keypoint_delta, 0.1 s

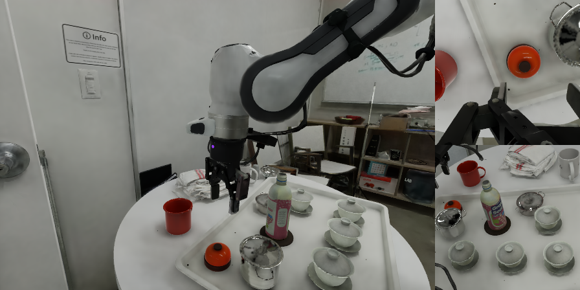R 19 264 450, -3 100 1, 58 3 -81, 65. Camera 435, 0 26 97, 100 -2 0

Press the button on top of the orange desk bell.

R518482494495503513517497480
